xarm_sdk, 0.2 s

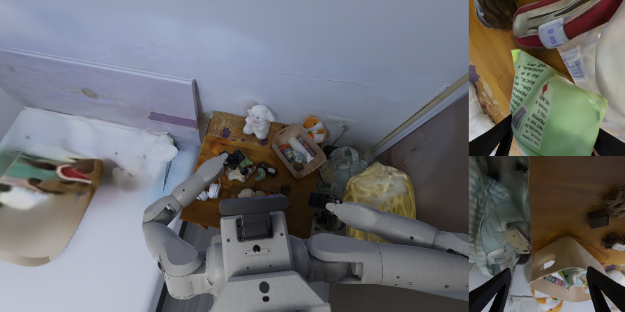R 247 -367 214, 33 -9 -94, 26 97 0, 76. L 555 -9 51, 27 -40 -88, -49 72 -48, 60. Camera 38 54 1375, 38 -2 -92, -10 -100 -2
right.set_servo_cartesian([247.2, -366.8, 213.7, -179.8, 20.1, 165.1])
right.set_gripper_position(718)
left.set_servo_cartesian([554.9, -9.2, 50.9, -151.2, -0.1, -145.8])
left.set_gripper_position(568)

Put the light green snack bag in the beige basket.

right.set_servo_cartesian([247.1, -366.6, 213.6, -179.9, 20.0, 165.1])
right.set_gripper_position(730)
left.set_servo_cartesian([552.1, -3.7, 62.9, -151.3, -0.1, -145.6])
left.set_gripper_position(503)
